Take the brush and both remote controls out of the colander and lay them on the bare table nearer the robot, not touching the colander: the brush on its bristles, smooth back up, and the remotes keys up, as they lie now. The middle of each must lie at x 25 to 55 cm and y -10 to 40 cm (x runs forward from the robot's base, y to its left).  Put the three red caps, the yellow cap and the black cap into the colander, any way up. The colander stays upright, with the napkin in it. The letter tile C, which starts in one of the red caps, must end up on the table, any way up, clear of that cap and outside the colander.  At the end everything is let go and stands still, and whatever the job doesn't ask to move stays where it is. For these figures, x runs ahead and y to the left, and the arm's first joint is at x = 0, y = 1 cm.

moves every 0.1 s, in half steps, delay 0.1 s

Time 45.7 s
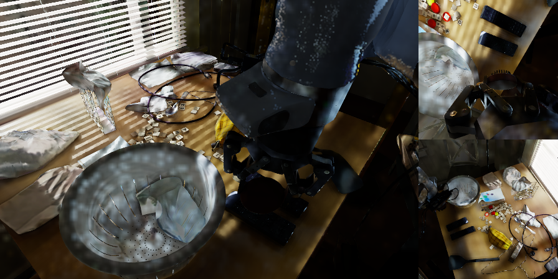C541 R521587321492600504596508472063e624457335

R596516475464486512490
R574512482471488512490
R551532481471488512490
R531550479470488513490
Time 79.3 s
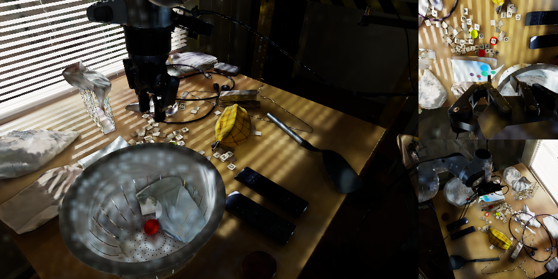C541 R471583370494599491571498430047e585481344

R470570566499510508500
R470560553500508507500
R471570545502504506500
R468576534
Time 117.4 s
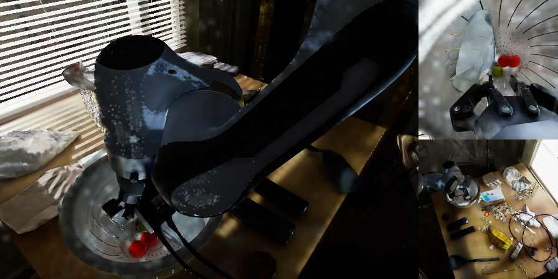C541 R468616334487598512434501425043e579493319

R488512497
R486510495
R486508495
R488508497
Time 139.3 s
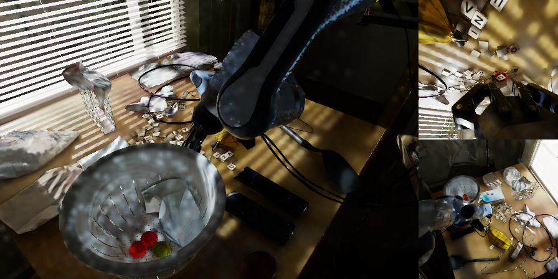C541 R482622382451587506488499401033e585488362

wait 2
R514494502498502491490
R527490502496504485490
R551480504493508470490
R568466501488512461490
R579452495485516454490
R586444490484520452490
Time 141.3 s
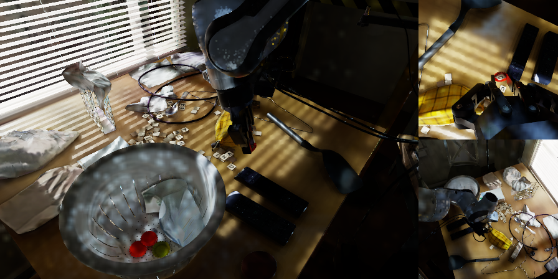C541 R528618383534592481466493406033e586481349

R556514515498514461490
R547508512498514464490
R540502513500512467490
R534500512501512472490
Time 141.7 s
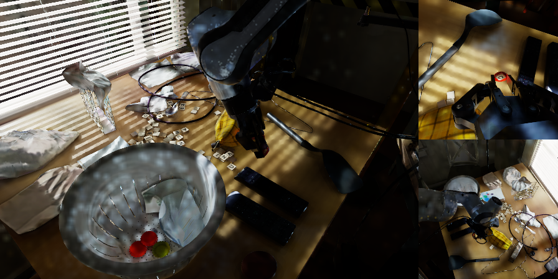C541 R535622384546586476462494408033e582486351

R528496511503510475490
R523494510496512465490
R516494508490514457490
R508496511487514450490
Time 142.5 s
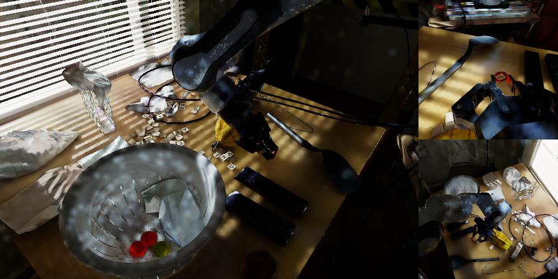C541 R542623384569561461454495411033e573507359

R486500505496510468490
R485494504500508477490
R486488501504508485490
R486482498507506490490
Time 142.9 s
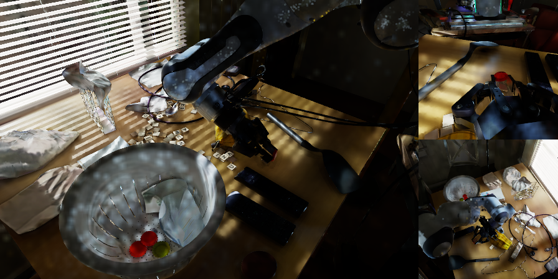C541 R542626385575550457452495412033e570521364

R489478496507506492490
R492478496507508492490
R495482496505506494490
R499490498504506495490
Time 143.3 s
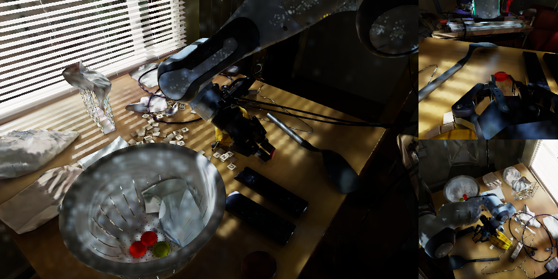C541 R540624385576549456451497413033e570524365

hold
R503502500
R503504500
hold
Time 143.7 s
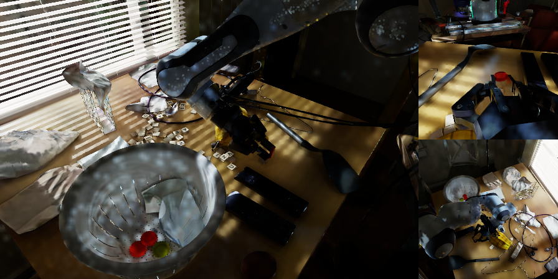C541 R540623385575548455449500414033e570524365

hold
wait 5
R492478499505498506490
R480458497507498512490
R457424490513498523490
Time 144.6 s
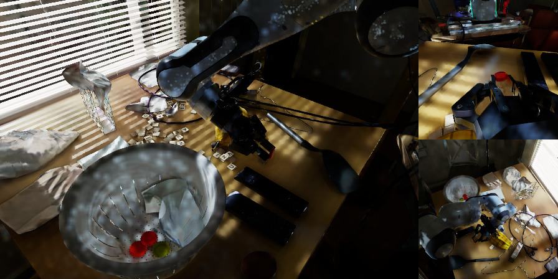C541 R540623385575548455449499414033e570523365

R441394482520498533490
R431376465523498540490
R427366450525498543490
R428374432525500546490
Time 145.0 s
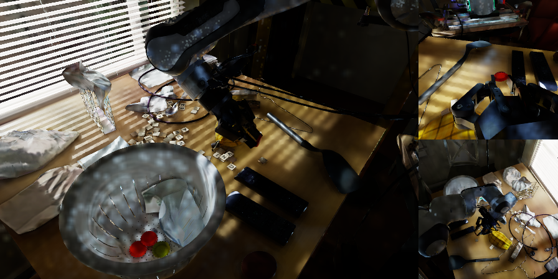C541 R528611384568563461451499413033e572511361

R429386423525500546490
R432402414525500546490
R432416411524500545490
R440436415523500540490
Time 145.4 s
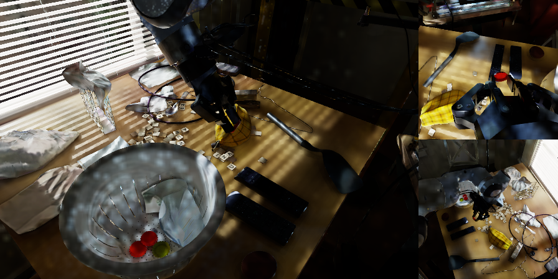C541 R512593374551581471452499412033e578492351

R451452422519500536490
R458464431518498534490
R478480454514498525490
R476488455514498525490
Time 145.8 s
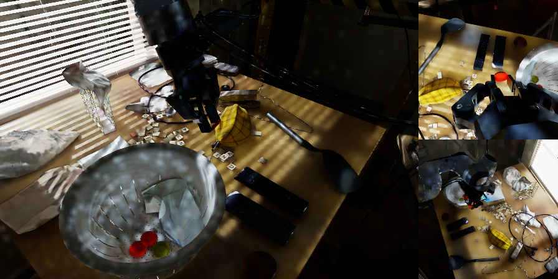C541 R500584362535591479452498412033e584482343

R471492452518498527490
R466494448520498530490
R464502437520496530490
R465510431520494530490
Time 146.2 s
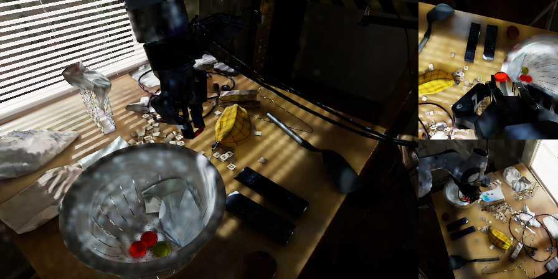C541 R492583355523596485451497413033e587479339

R464518429520494530490
R480516450517496522490
R485528454517496522490
R483540455517496522490
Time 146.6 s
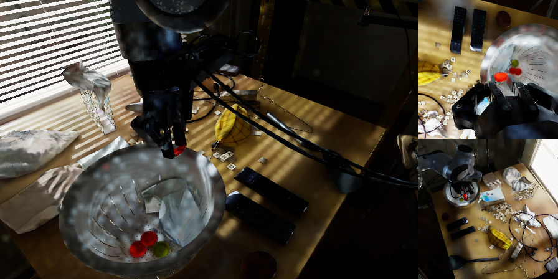C541 R484585345510599492452498413033e589477334

R480550447518494527490
R490542457516494521490
R488550454516494521490
R483556455517494522490
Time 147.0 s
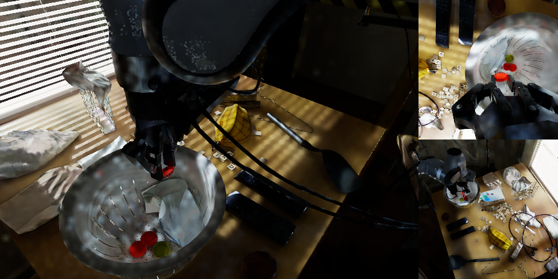C541 R480591338499600498452498412033e589477330

R477566450517494525490
R484556459514494519490
R487564462513494518490
R487572470513494518490
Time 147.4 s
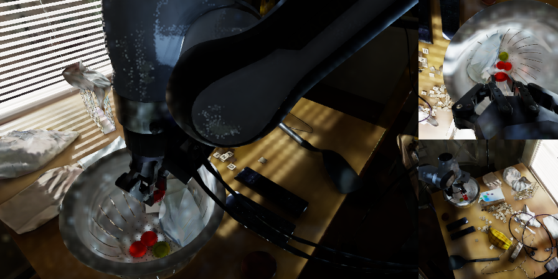C541 R475599331489599504452498412033e588480326

R490566477512494516490
R496570485511494512490
R501564492508494507490
R503558498506494505490
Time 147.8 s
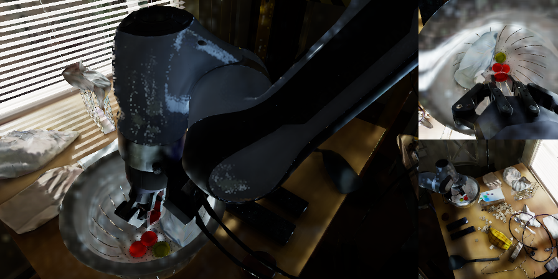C541 R473609327484598507452498412033e585484322

R504548499505494504490
R502530496505494504490
R501524494504494505490
R500520493504492505490
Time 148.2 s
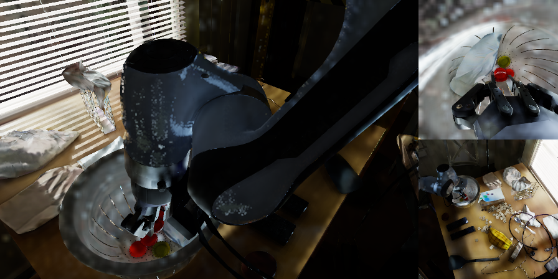C541 R474616328484598508452499412033e582487321

R500522493504492505490
R501524492502492503490
R501526492502494503490
R500520490502494503490
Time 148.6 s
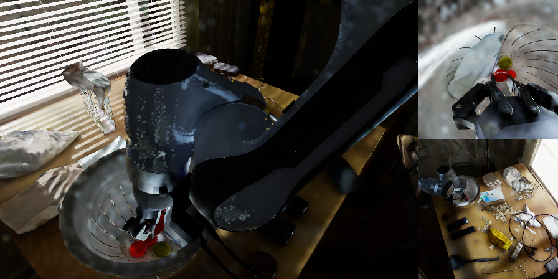C541 R474619328484598509452500412033e581489321

R498518491502494503490
R496516491501494504490
R496512491501494504490
R496508491501494504490
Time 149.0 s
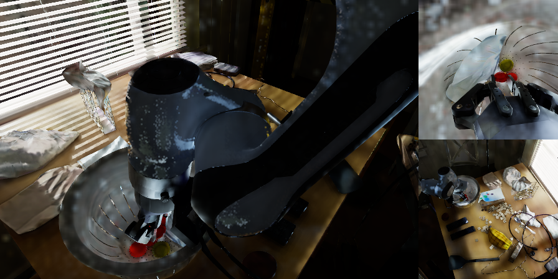C541 R474621328484598509452500412033e580490320

R496506491501494504514
R496504491501494504514
R497504490501494504514
R500504493501494502509
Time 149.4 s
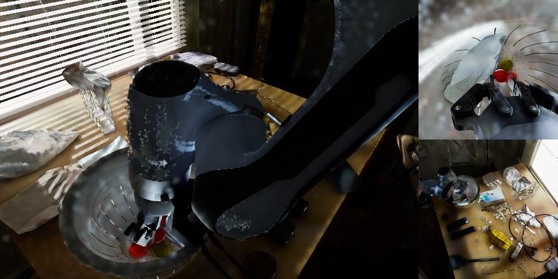C541 R474621327483598509452500412042e580490320

R503504498
R504502502
R502500503
R504498505
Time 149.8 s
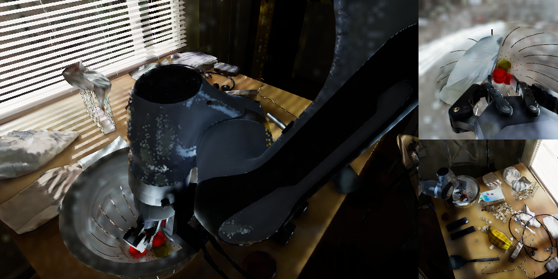C541 R473622326482598509454500411047e580491320

R504498502
R504498502
R504498499
R504498499
R504498499
R503498500
R503498500
R503496500
R503496500
R503496500
R502496499
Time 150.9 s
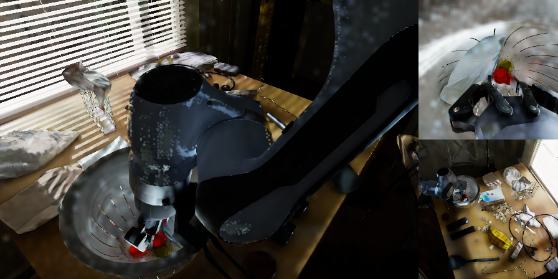C541 R474622327482598509455500411047e580491320

R502496499
hold
hold
hold
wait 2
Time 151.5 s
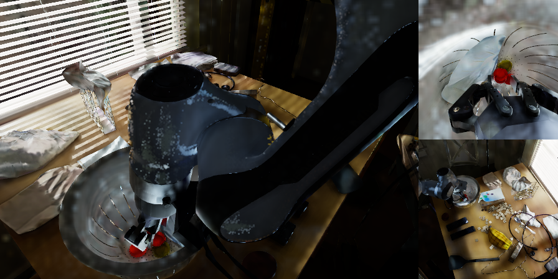C541 R474622327482598509454500411047e580490321

hold
R500476500
R500452500
R501420502
R506396505
R516382528501500494496
R523378547501500494500
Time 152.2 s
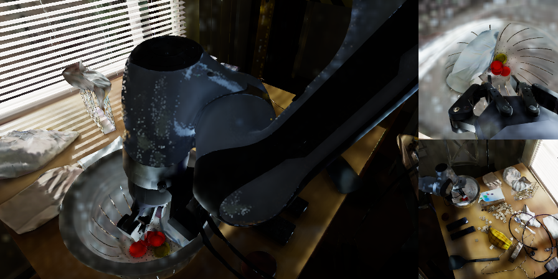C541 R472611327480598508455498411047e584485322

R532380576500500493500
R540384595500500490500
R540406603499502488500
R539426598499502488500
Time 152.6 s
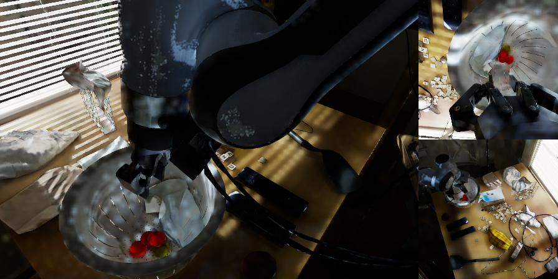C541 R475591339483598507455499411043e592476328

R535444589498500491500
R526466561500500493500
R524482562500500493500
R526490568500500493500
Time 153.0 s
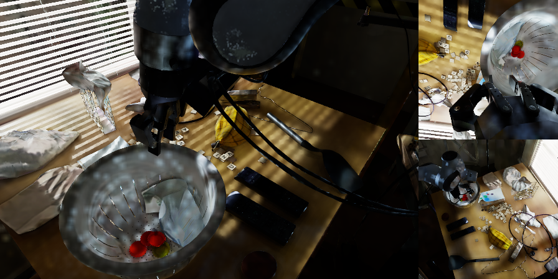C541 R479584350485599507454499411043e596471333

R527494582500500493500
R523494570498500494500
R524498572498502494500
R524504572495502494500
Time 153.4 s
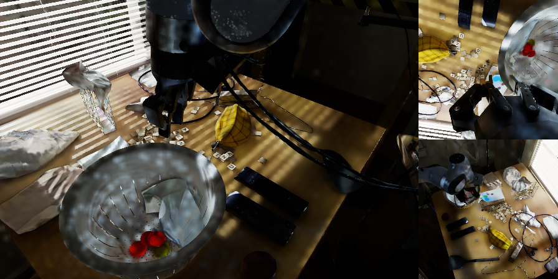C541 R482583361487599507455500411043e597470336

R526508578495502494500
R520508563495502494500
R521512567496502495500
R519518568495502496500
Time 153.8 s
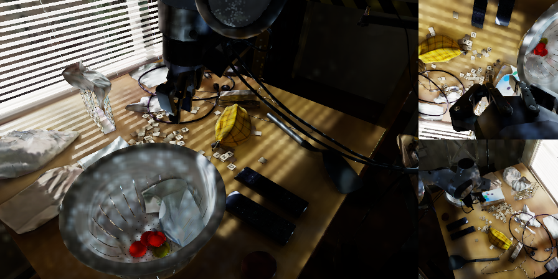C541 R486584373489599507455501411043e597470340

R521524577495502496500
R514522565
R510526570496502495500
R509530571
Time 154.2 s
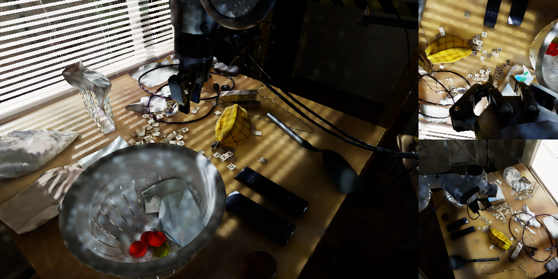C541 R490586384490599505455500411043e597470343

R509536581
R504532568
R501532574498502497500
R498530580
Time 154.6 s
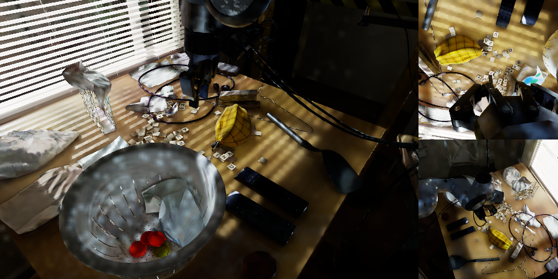C541 R494590394492600504455500411043e596472347

R498532590498500497500
R491528574
R492530579
R492532579
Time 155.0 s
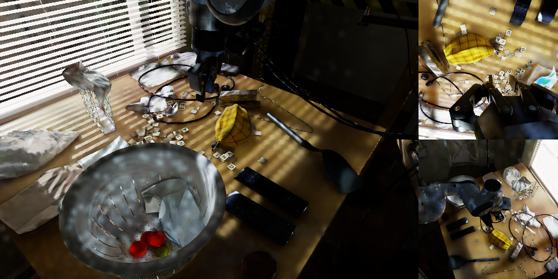C541 R498593405493600504455500411043e595474351

R495534586498502497500
R493530573
R495530576
R495532579496500495500
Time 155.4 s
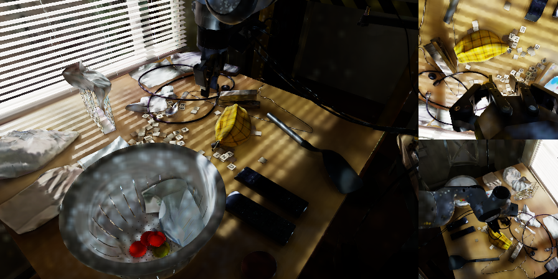C541 R500596416493600504455500411043e593477355

R498534587496500495500
R493530573496500495500
R494532575
R494534578495502496500
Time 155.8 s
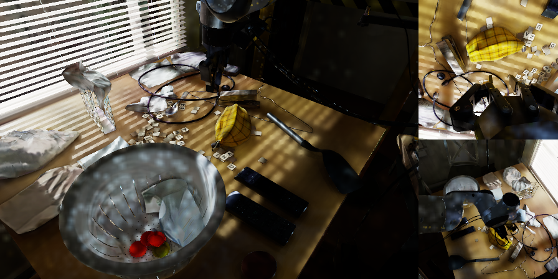C541 R504599427495600504455501411043e591480360

R494536585495502496500
R492532572
R492534576
R494536578495500496500
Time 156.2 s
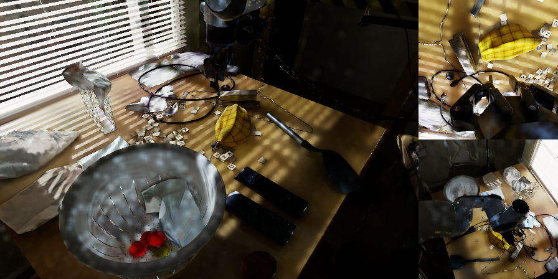C541 R507602438497600503454501411043e589485365

R495538586495500496500
R492534572
R492538576
R494540578496500498500
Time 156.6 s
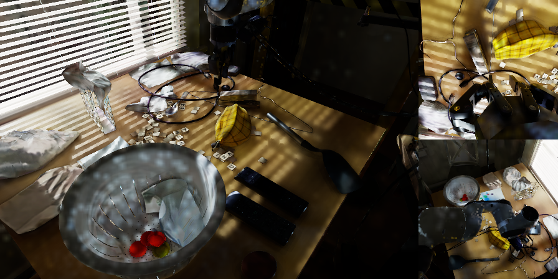C541 R510606451498600502454501411043e587491372

R497542585
R493536570495500496500
R494540575
R493542573
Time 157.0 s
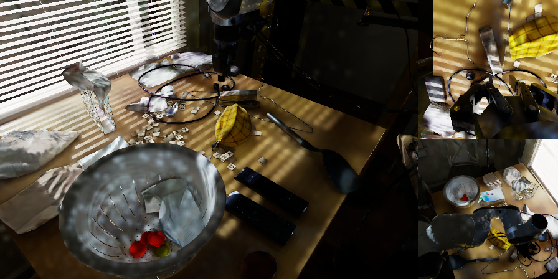C541 R513609460500600501454501411043e587496377

R494544575
R492540562
R490540553
R488536544
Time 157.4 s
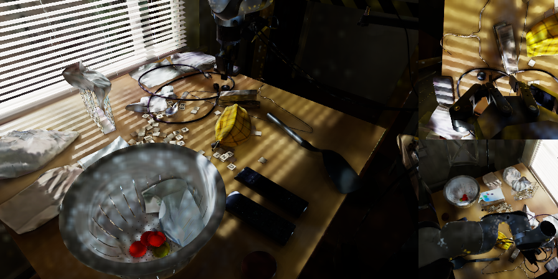C541 R516613470500600501454501411043e587503383

R485532536
R486530531
R487526525
R484524519
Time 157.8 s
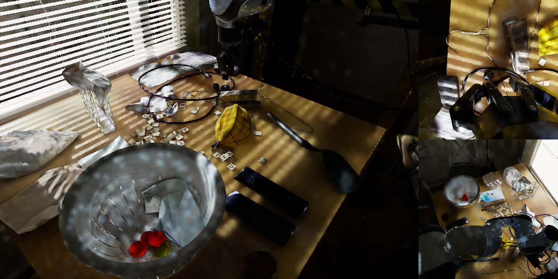C541 R517616475501600501454501411043e587508387

R485522516
R486522515
R486524515
R488524514
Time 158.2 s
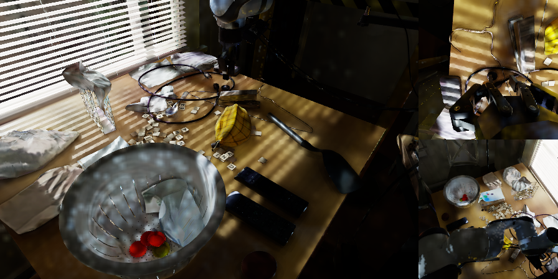C541 R518618478501600501454501411043e587511388

R487522510
R485518506
R483516500
R482514499
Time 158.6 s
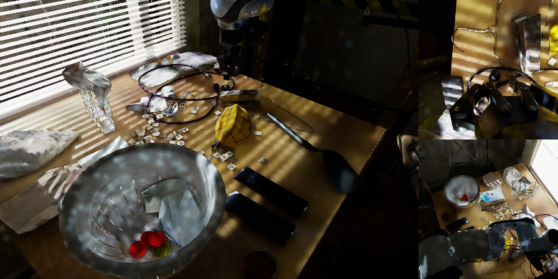C541 R519619480501600501454501411043e587513389

R482512499
R484514499
R484510502
R485504506
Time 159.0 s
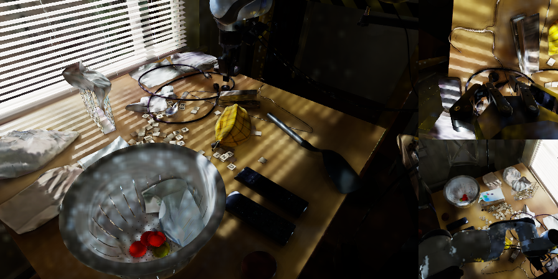C541 R518620479501600499454500411043e587514390

R488496507
R492492506
R498492504
R501494502
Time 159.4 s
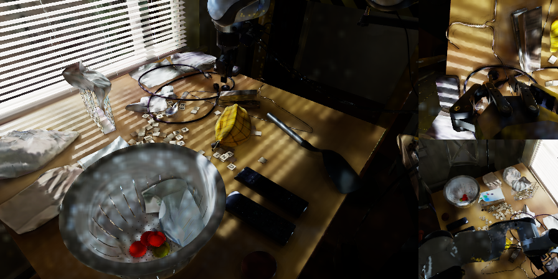C541 R516621480500600499454499411043e587517390

R503498500
R504500499
R503500498
R503500498
R503500498
R503500498
R503500498
R503500498
R503500498
R503500498
R502514503
R501528512
R500542517
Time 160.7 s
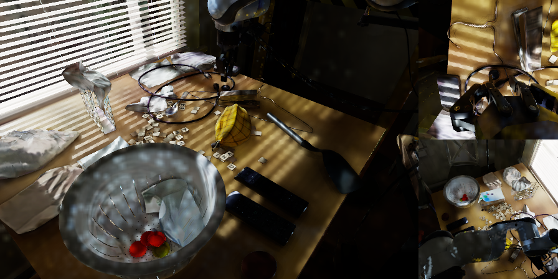C541 R516621480500600499454500411043e587517391

R499552521
R494552525
R490548523
R484536519
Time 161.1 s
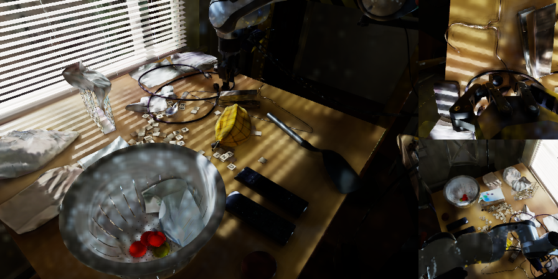C541 R518628481502600499454500411043e587521392

R483526518
R482514516
R484508515
R485506514
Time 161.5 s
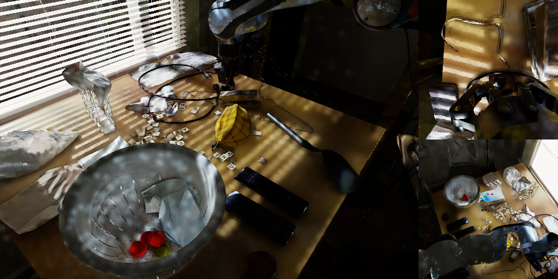C541 R518631481502600499454500411043e587526393

R487506512
R490504510
R492504506
R494500502500500500460
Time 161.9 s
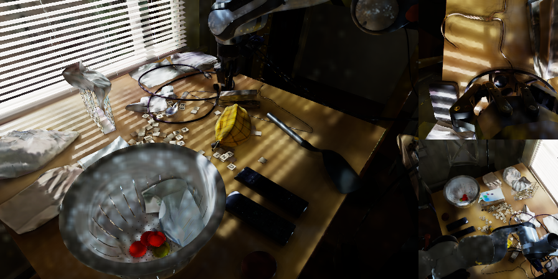C541 R517632483501600500454500411043e587528393

R496498501500500500460
R499498498499500498460
R502498496499500498468
R505498496499500498469
